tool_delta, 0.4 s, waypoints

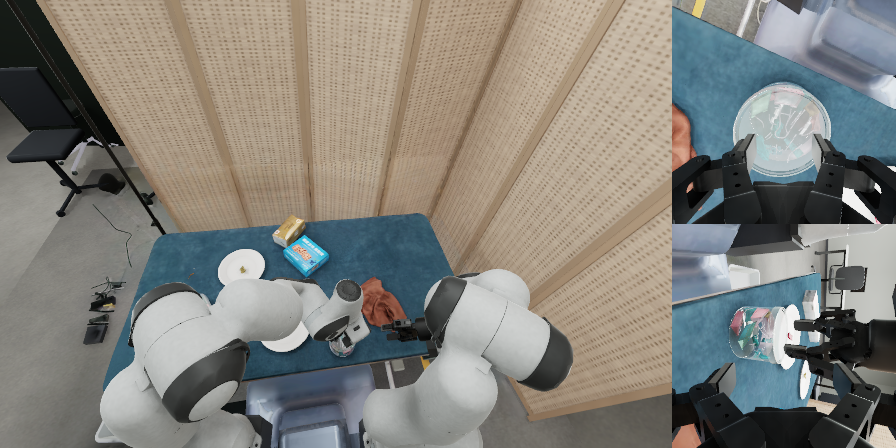R 202 971 343, -93 37 2, -37 -93 1, 85. L 54 1003 349, 0 100 0, -85 0 -53, 50. Camera 1108, 2 76 65, 100 -3 0

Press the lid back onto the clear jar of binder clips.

R500500501500500500501 L502498521500500500501
